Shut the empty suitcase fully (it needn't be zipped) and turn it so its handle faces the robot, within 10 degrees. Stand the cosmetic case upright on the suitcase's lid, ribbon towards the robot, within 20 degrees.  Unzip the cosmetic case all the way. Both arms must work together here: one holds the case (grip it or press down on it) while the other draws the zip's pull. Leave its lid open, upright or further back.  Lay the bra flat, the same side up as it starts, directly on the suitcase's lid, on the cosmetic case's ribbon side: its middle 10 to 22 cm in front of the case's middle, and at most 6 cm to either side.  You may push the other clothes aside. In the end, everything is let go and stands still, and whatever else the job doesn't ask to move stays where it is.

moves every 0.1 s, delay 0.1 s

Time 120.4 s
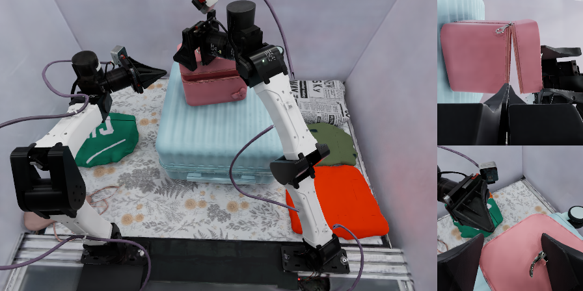C559 R476607392415518549551509585073 L464624389582503557496401511000

R497479494498498509490 L517486483508495502500
R497480493499497508490 L517489489507497502500
R497480493500497508490 L511494491506499502500
R497480493500497508490 L510494491506500502500
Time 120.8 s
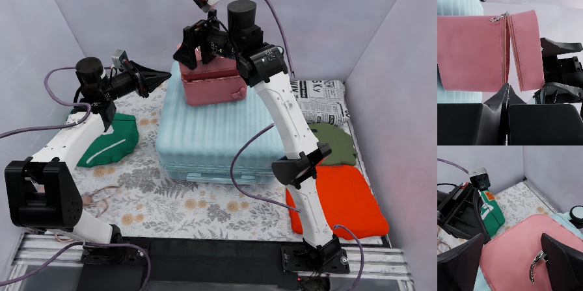C559 R476607392415517549551512585073 L468623386578503562497400509000

R497480493500497507490 L510492491506501501500
R497481493500497507490 L512492490506502501500
R497482494501498506490 L514492490506503501500
R497482494501498506490 L513492490506503501500
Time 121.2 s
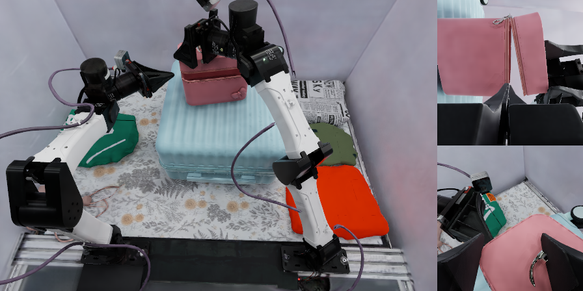C559 R477607393414516549551514585073 L470623387577503564497400509000

R498484495502498505490 L510492490506503501500
R497484495503498504490 L508492490506503501500
R499484496507499502460 L506492490506503501500
R501481500512500500466 L505492490506503501500
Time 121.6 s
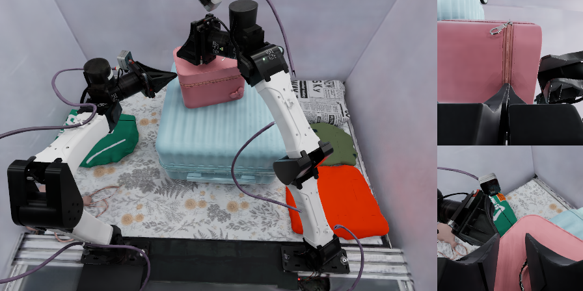C559 R475607391412516545548525584031 L471623387577503564497400509000

R504482505513502499471 L505492490506503501500
R507483507513503499489 L506492490506503501500
R508486507511503498500 L505492490505503501500
R507489505510503498500 L504493491504502501500
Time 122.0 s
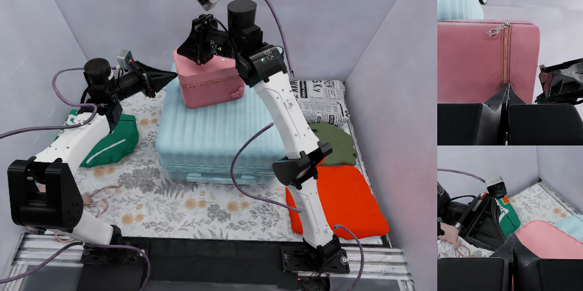C559 R474605390411513544546523586000 L472623386577503564497400507000

R506492503507503498500 L503493492503502501500
R504496503504502498500 L503495494502502500500
R502500503 L502498497
R500503502 L501501499
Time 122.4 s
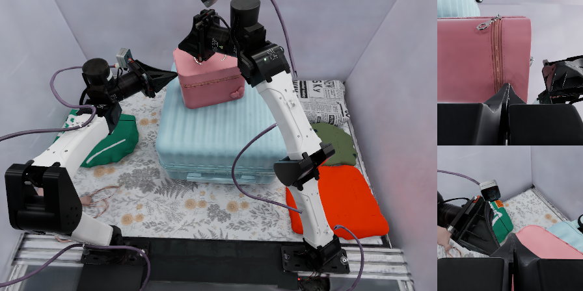C559 R475602390412511546548515587000 L472621385577501563498400503000

R500504502 L501502499
R500503501 L501502499
R500503501 L501502500
R499504501 L501503500
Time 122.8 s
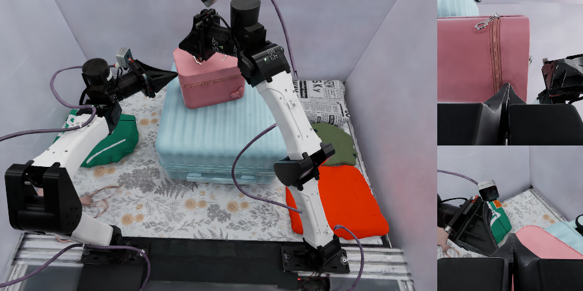C559 R475602390412511547548514587000 L472620384578500563498400503000

R499503501 L500503500
R499503501 L500503500
R499503501 L500503501
R499503501 L500503501
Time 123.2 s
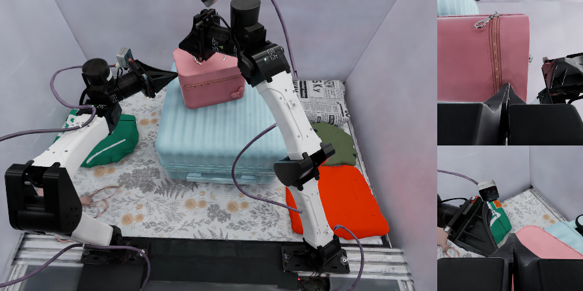C559 R475602390412511547548514587000 L472620384578500562498400503000

R499503501 L500502501
R499503501 L500502502
R499503501 L500502502
R499503501 L500502502
R500503501 L500502502
R503502496504498496540 L500502502
R506501491509497493540 L500502502
R506501491509497493540 L500502501
R508499488512496492540 L499502502
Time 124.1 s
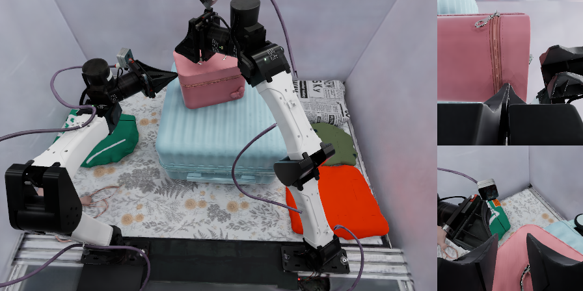C559 R476603390413513547548512587039 L473620384578500562497400503000

R509491484514495493540 L499502502
R508476484519494496535 L499502502
R504476488517495498513 L499502501
R503485489515495496507 L499502501
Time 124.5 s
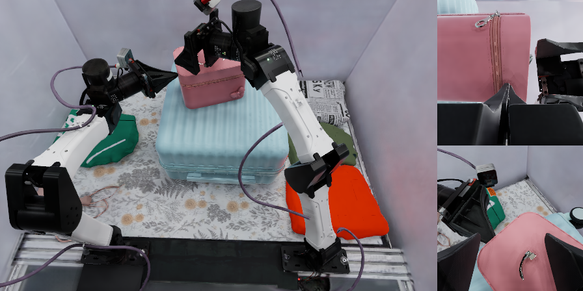C559 R478605387413517546547503588085 L473620384578500562497400504000

R503491489513495495500 L499501501
R503495488513495494500
R504493486513494494500
R503490487511495496500
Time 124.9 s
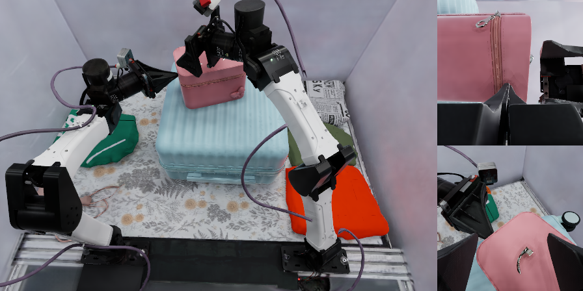C559 R480605386413518545545494589088 L473621384578500562497400504000

R502487490510496498500
R500491491506496499500
R499494493505497499500
R499495493504497500500
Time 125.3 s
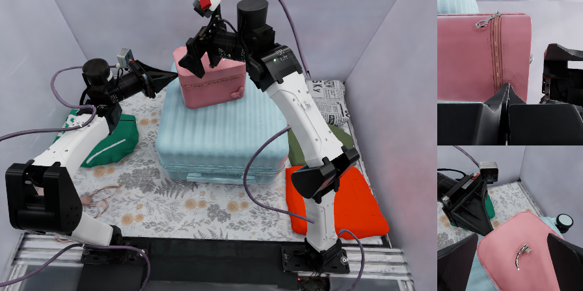C559 R480603385412518545543487589088 L473621384578500562497400504000

R499495493503497500500
R499495494503498500500
R499492495503498501500
R499494497
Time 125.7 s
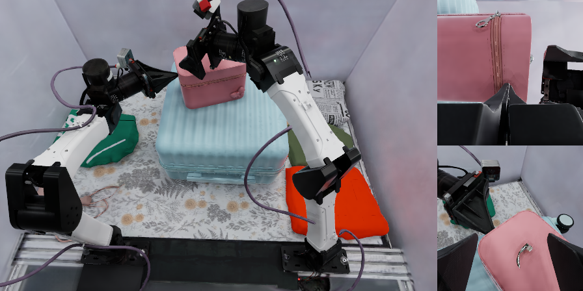C559 R481603384412518544542486590088 L473621384578500562497400504000

R499496498
hold
R499503501
R499504501
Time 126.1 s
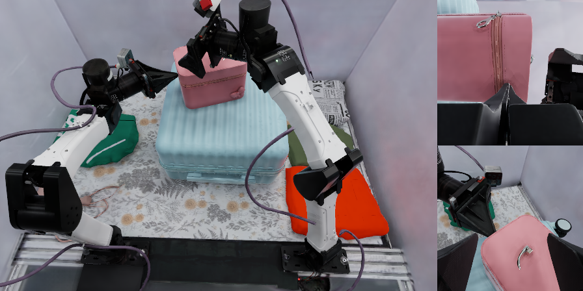C559 R480600383411516543541484590088 L473621384578501562497400504000

R499504501
R500502501
R500502501
R500502501
R500502501
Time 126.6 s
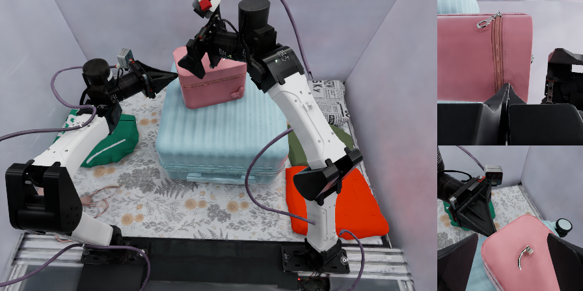C559 R480601383411516543541484590088 L473621384578501562498400504000

R500502501
R500502501 L500497500
R500502501 L500497500
R500502501 L500497500
R500502501 L500497500
R500502501 L500497500
R500502501 L500497500
R500502501 L500497500
R500502501 L500497500
R496509501499501498500 L500497500
R492516502498501496500 L500497500
R489522502497500494500 L500497500
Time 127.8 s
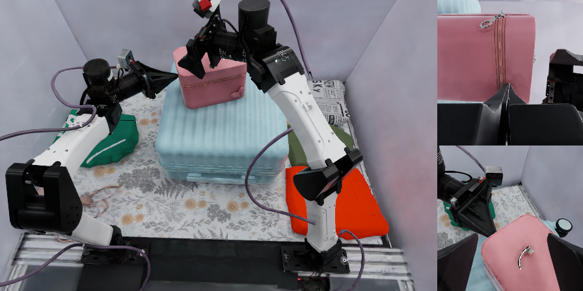C559 R480601383411516543541484590089 L473622384578502562498400505000

R487528503496501493500 L500498500
R491525506497501494500
R494523507497502494500
R497519506499502495500
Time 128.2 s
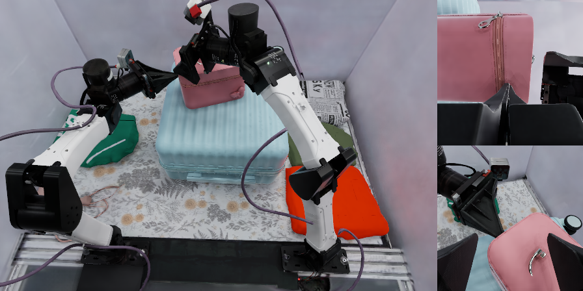C559 R476606382412521542539486591089 L473621384578501562498400504000

R497518506499501495500
R497519506500501496500
R497521506499500495500
R498523506499501495500
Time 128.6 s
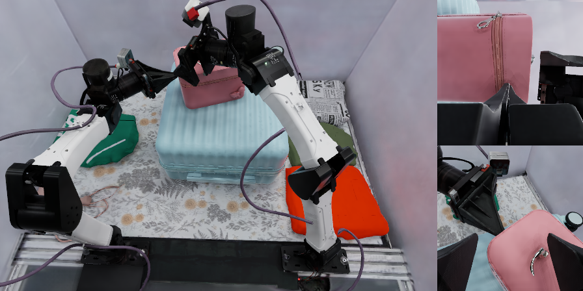C559 R476609382412524542540486591089 L473621384578501562498400504000

R498516505500500496500
R498517505500500496500
R498515504500500497500
R498515504500500497500
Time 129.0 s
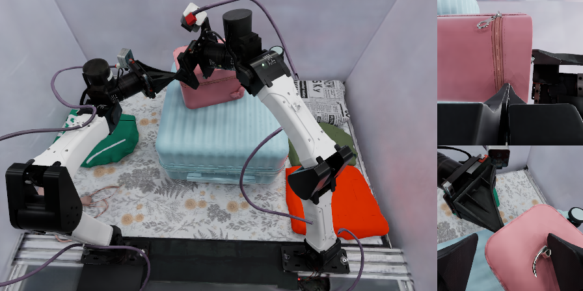C559 R476612383413527542539486591089 L473621384578501562498400504000

R498514504
R499512502
R500512502499501497460
R500512501499501497460
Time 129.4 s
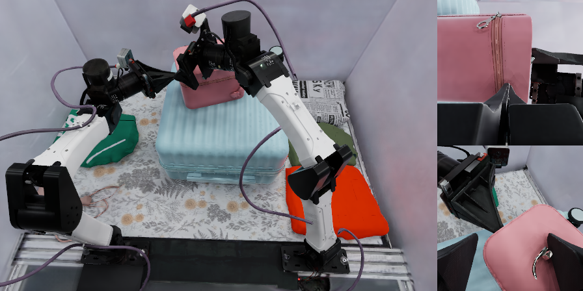C559 R476613384413526542540485591084 L473621384578501562498400504000

R500511499497500497460
R500511498496500498460
R500511498496499498460
R500511498496500498460
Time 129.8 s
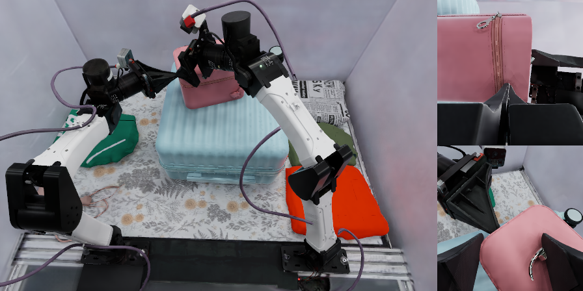C559 R476613384414526543540483590074 L473621384578501562498400504000

R500511498497500498490
R500511498497500498490
R500510499497500498490
R500510499496500498490
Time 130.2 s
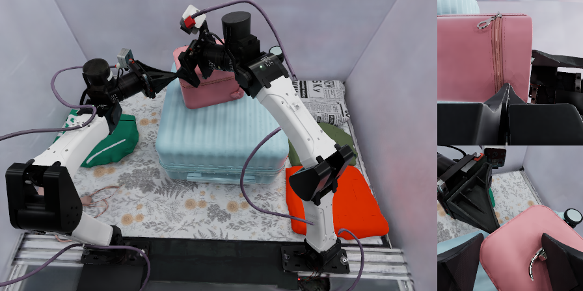C559 R476613384414525543540483590074 L473621384578501562498400504000

R500510499496500498490
R500510499496500498490
R500510499496500498490
R500511499496500498490
R500510499496500498490
R500510499496500498490
R500510499496500498490
R500511499496500497490
R503506501498501499490
R506501503500503500490
R510501505500505499490 L503500500500502500500
R514501507499507499490 L506500500
R519501510499509499490 L509500501500504500500
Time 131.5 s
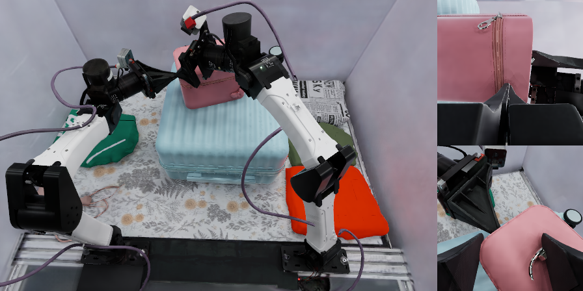C559 R476613384414525544540482590074 L473621384578501562498400504000

R523501511499511499490 L511499501500505500500
R526502512498513499490 L513498501500506500500
R528503514497514499490 L514498499500506500500
R528503514497513499490 L513498498501506500500
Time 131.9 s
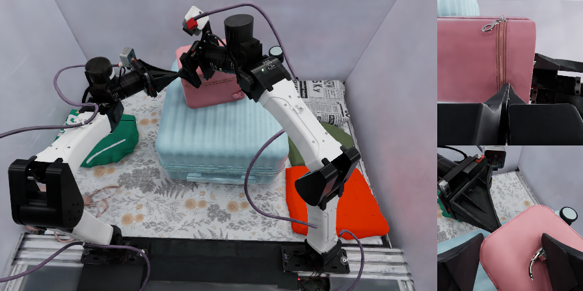C559 R478612384415524548544481588074 L474621385580501561497400505000

R528503515497512499490 L512498497501506501500
R528503516497512499490 L513498497501506501500
R528503516497512498490 L512498497501506501500
R527503516497512498490 L513498496501507501500
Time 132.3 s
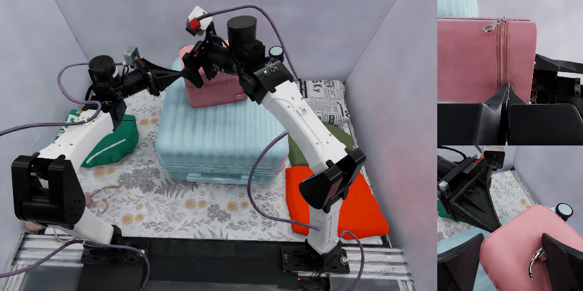C559 R480612384417523551547481586074 L476621386581501559497400505000

R527503516497512498490 L514498496501508501500
R526503515497511499490 L513498495501507501500
R524503514497510499490 L512498493501507501500
R522503513497509499490 L509498492500506501500
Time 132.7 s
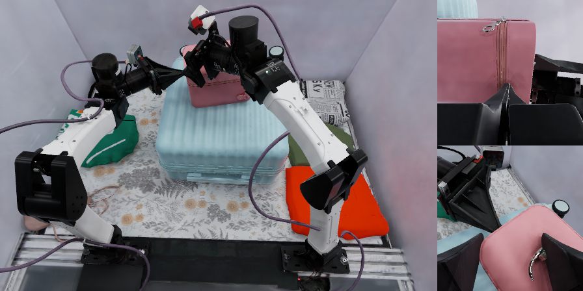C559 R481612385419524553550482585074 L478621387582501557498400505000

R521503514497509499490 L508498493501505501500
R520503513498509499490 L507498493501505501500
R519503513498508498490 L507498494501504501500
R518503512498508498490 L505499495501504501500
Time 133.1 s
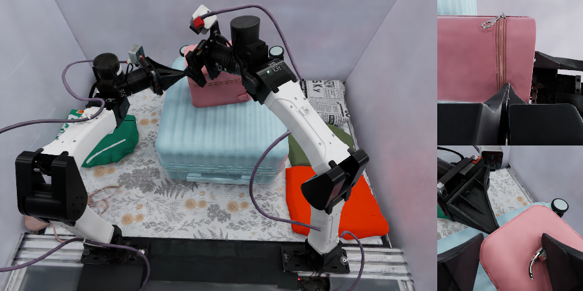C559 R482612386419524554551482584074 L479621386583501555498400505000

R517503512498507498490 L503499497
R516503511498507498490 L502500497
R516503511498507498490 L502500498
R516503511498507498490 L501500498
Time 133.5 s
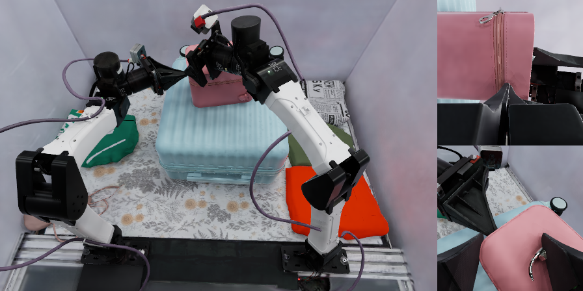C559 R483612386420524554552483584074 L480621385585501553498400504000

R515503510498507498490
R515503510498506498490
R515502510498506498490
R515502510498506498490
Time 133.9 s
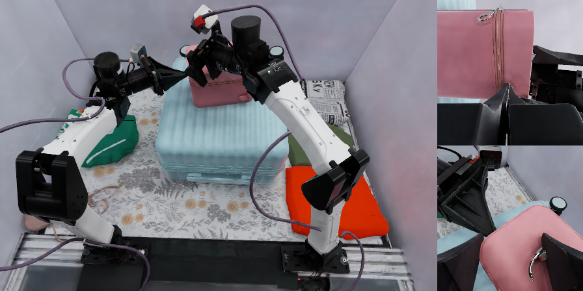C559 R483612386420524555552483584074 L480621385585501553499400504000

R508502505499503499490 L498500496500498499500
R500501501500500500490 L496499493500496499500
L496500493500496499500
R501500502497500499490 L495499490500494499500
R501498502494500499490 L492497490500492499500
R501496503491500498490 L490497489500491499500
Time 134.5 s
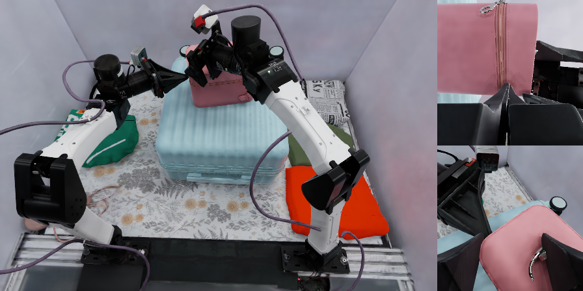C559 R483612386420525555552483584074 L480622382585501552499400505000

R500495503490500499490 L488496490501489499500
R501494503491500501490 L488497495500490499500
R502493502493499504490 L489500500499491499500
R502493502493499507490 L491502504499493499500
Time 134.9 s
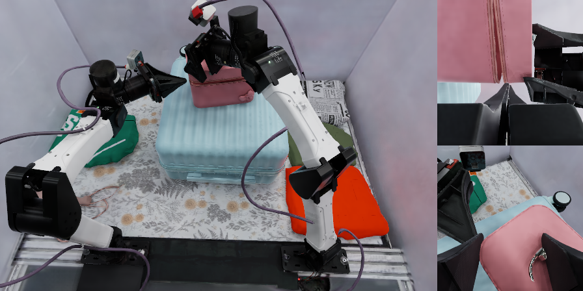C559 R483611387421530553552489585074 L479620378584500555498400503000

R501492502494499509490 L492504505498493500500
R501490503493500510490 L492504505498494500500
R500489503492500512490 L492505505498494500500
R500488503491500513490 L493504504499495500500
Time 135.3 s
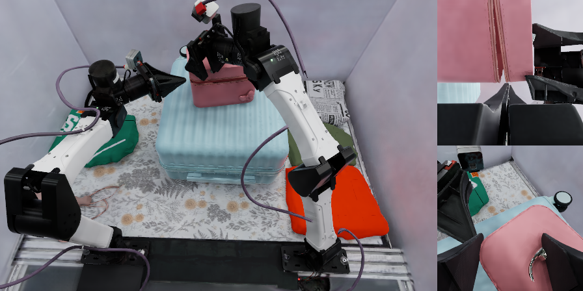C559 R483610387420529552552492585074 L479620378583501556498400503000

R499487504491500514490 L494502503499496499500
R499489503492500512490 L495499502
R498492502493500510490 L497497501
R498493501494500507490 L499497500
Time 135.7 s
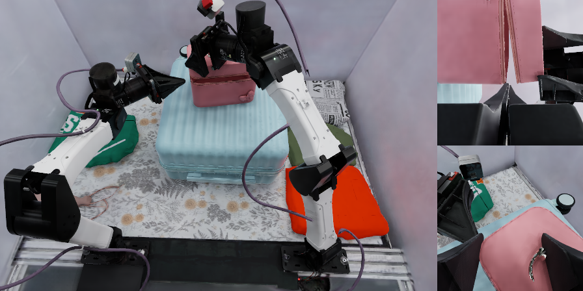C559 R484609388418526551552498585074 L478621379581502559499400505000

R499494501495500506490 L499497500
R500494501496500506490
R499494501496500506490
R499495501496500505490
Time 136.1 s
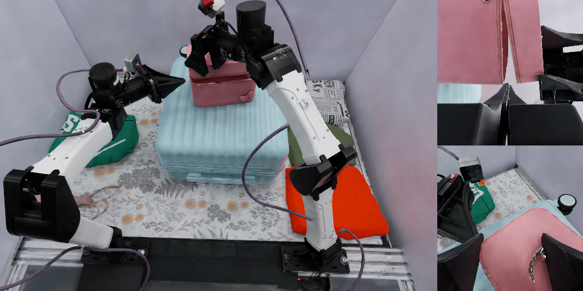C559 R484608388418525551552500585074 L478621379580501559498400505000

R499496500497500504490
R498498499498500503490
R498499499
R498500499
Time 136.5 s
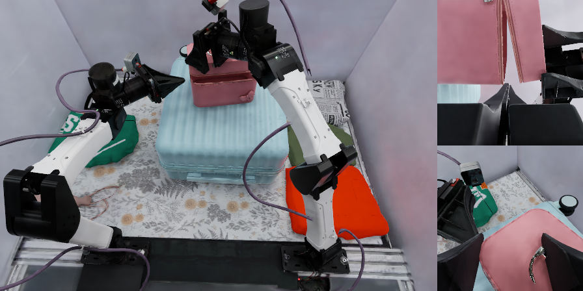C559 R484607389417523551553504585074 L478621379580501559498400504000

R498501499
R498501499
R498501499
R499501499
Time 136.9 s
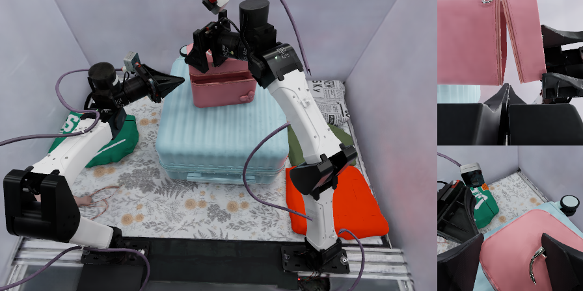C559 R484607389417522551553506585074 L478620379580501560498400504000

R499501499
hold
hold
hold
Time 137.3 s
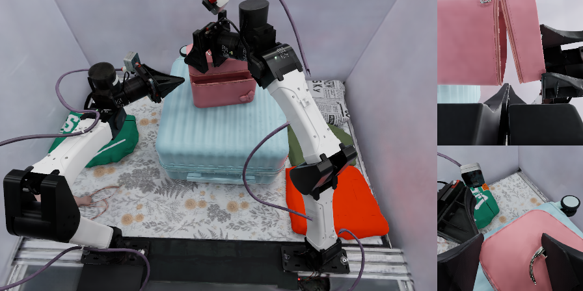C559 R484607389417522550553506585074 L478620379580501560498400504000

hold
L503499502
L506497505
L510497506
L514497506
L515498507
L518501506
L516501506
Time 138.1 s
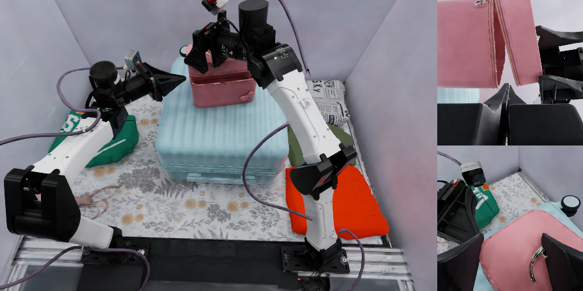C559 R483607389416522550553506585074 L479619380580500560497400503000

L515501507
L514500507
L515500506
L512500505
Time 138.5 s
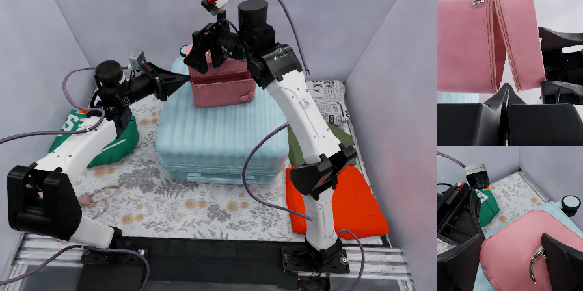C559 R483607389416523550552505585074 L482620380580500560498400504000

L510500504
L507500504
L507500504
L507500504
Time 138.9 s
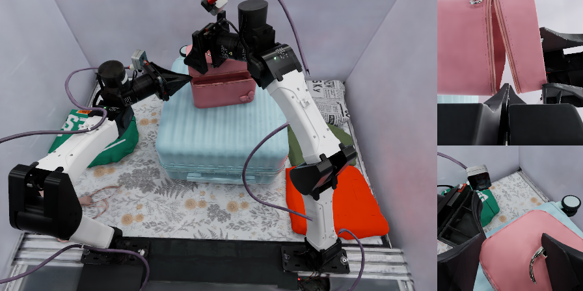C559 R483607389416523550552505585074 L483620380580500560498400504000

L507500504
L506501503
L504502501
L502502501
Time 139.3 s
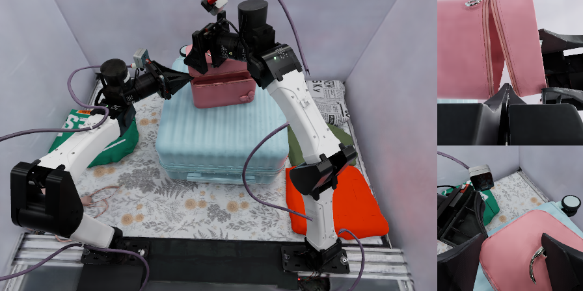C559 R483607389416523550552505585074 L484619381580500560498400503000

hold
hold
hold
hold
